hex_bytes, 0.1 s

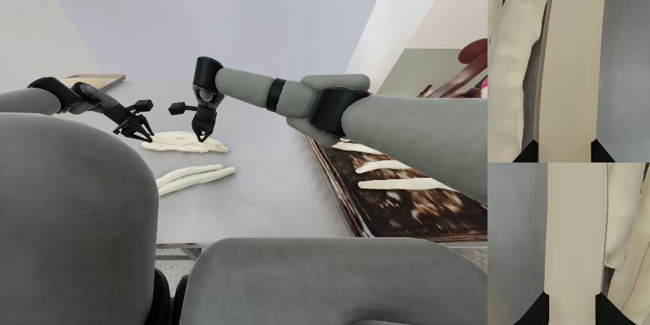R -154 322 442, -33 95 1, 1 -1 100, 20. L -348 324 443, 48 88 6, 12 0 -99, 23. Base. Camera 422, 0 72 70, 100 0 0

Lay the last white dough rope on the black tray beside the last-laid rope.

800800800800800800C6D7FA8058058057F97FFC287C6800800
